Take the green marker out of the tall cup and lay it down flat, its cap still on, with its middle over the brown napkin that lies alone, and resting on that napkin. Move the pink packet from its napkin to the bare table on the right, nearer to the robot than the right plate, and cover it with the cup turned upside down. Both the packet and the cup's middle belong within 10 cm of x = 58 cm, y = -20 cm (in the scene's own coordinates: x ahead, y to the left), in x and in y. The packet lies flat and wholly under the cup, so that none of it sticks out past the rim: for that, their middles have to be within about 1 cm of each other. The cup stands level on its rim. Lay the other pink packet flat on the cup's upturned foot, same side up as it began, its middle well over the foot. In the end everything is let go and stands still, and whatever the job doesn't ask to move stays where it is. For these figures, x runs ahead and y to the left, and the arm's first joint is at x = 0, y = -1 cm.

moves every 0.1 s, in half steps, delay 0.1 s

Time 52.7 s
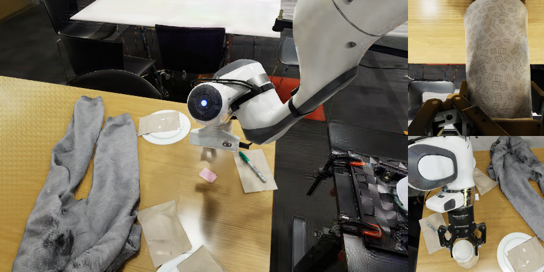C546 R515636403517570569403499525072e575508315

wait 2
R501504499
R503510500
R503514500
R503518500
R501522499
R497520497
R494518497
R493514496
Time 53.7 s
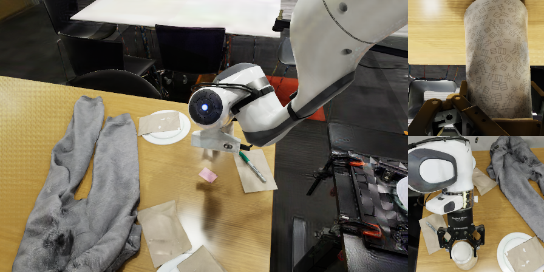C546 R517638404518569570403500525072e574509314

R494510494
R494510494
R494508494
R497508494
R499508496
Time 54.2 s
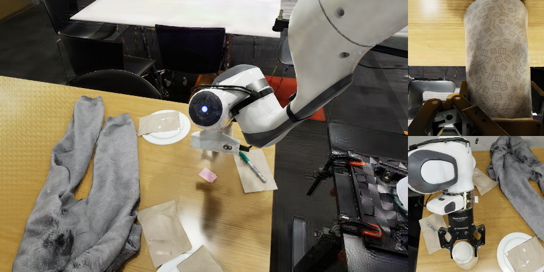C546 R516639404518570570403500525072e574510314

R500506497
R500506497
R500506497
R501506499
R501506499
R501506499
R500506497
R500504497
R500504497
R500504497
R500504497497500500517
R500504497497500500517
R501504496497500500517
